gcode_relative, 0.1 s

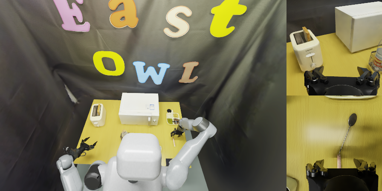R 415 -387 55, -7 13 -99, 5 -99 -13, 80. L 300 428 226, 79 -33 -51, -39 -92 -2, 89. Camera -72 -51 1382, 62 2 -78, 3 -100 0

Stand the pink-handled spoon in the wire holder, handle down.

T1 G91 G1 X0.1 Y1.2 Z-4.8 A0.1 B-0.1 C0.1 S63.2
T2 G91 G1 X0.5 Y-9.2 Z-2.9 A-0.7 B-1.4 C-0.3 S89.4
